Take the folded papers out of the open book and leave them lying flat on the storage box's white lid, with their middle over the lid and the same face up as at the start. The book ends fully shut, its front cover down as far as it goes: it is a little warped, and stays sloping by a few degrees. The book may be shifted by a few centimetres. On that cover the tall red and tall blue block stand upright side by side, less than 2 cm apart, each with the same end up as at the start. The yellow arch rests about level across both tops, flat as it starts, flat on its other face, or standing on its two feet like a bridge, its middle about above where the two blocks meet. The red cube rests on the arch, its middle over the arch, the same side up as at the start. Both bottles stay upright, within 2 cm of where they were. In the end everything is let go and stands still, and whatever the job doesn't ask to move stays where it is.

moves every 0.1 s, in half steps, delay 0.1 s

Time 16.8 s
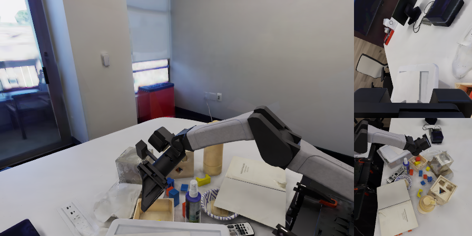C522 R475612361433541438490578562021

R573400515523506488500
R611412531532508490507
R633432549539510490507
R652466557544512487508
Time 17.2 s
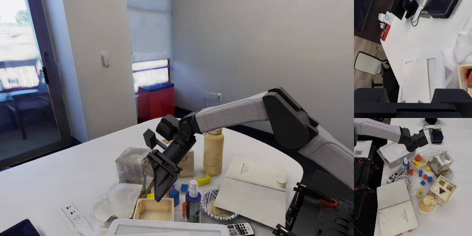C522 R488601361436550442498575566025

R658490559548512482500
R658514554557512477506
R656524552566512473500
R649538554575514468506
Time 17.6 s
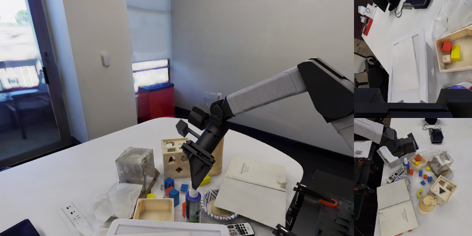C522 R514601367439566456512562578032

R642550564583514467500
R631566573592516464506
R629578579598520459500
R624582585602522457505
